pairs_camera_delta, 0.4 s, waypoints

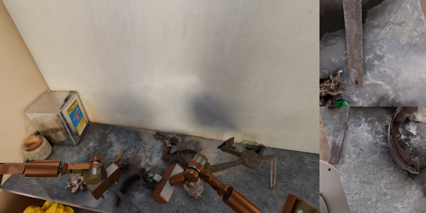R -12 381 730, -43 51 74, 51 -54 67, 84. L -268 449 823, 1 77 64, -63 50 -59, 84. Base. Camera 963, 0 -77 -63

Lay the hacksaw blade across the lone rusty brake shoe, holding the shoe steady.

R: position x=+0 y=+0 z=+0 rotation rx=-0.1 ry=+0.0 rz=+0.0 | L: position x=+0 y=+0 z=+0 rotation rx=+0.0 ry=+0.3 rz=-0.2 | base forward=+20 left=+3 turn_left=-0.5
